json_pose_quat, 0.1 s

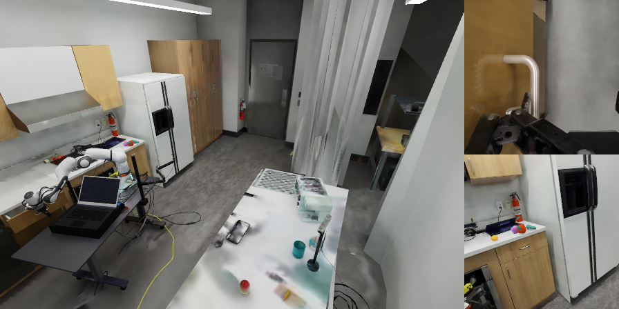R 449 588 57, 23 -26 -94, -93 21 -29, 88. Camera -1600 1720 1543, 19 -86 -48, -98 -21 0
{"arm": {"position": [0.449, 0.588, 0.057], "rotation": [0.009, -0.603, 0.778, -0.177], "gripper": 0.088}}

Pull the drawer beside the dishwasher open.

{"arm": {"position": [0.388, 0.595, 0.061], "rotation": [0.020, -0.597, 0.783, -0.172]}}
